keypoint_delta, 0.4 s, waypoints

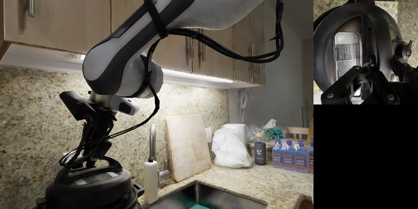R -195 147 546, -35 92 17, -60 -36 72, 27. Camera 439, 0 -1 100, 100 2 0

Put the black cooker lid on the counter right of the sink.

R498463506480488522513506483
